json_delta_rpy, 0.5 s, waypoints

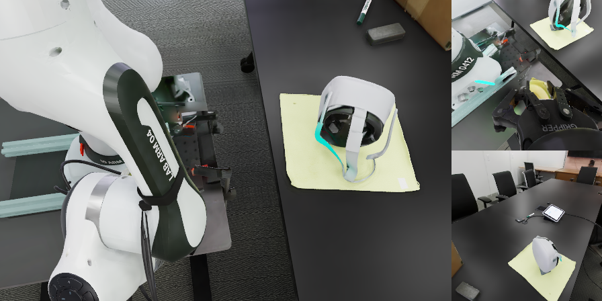R 122 -178 218, 32 51 -80, 80 -60 -6, 44. Camera 178 -414 955, 6 45 -89, 99 -13 1

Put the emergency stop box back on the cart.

{"arm": {"position": {"x": -29.3, "y": -6.3, "z": -17.7}, "rotation": {"roll": -2.2, "pitch": -2.4, "yaw": -11.5}, "grip": 0.05}}
